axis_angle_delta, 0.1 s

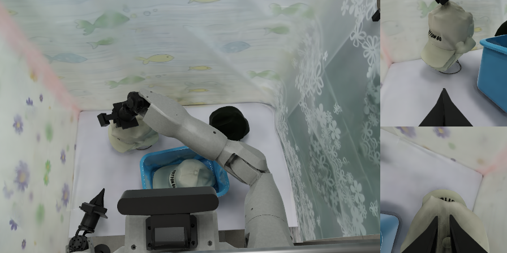R 524 224 285, -6 54 -84, 92 36 17, 16. L 290 299 155, 94 -33 -11, -33 -94 -1, 0. Camera 70 -33 1408, 36 -2 -93, -4 -100 0

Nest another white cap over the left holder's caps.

right position: 0.2 -0.3 -0.5; rotation: -1.00 -0.09 0.04 0.7; gripper: 0.0
left position: 0.0 0.0 0.0
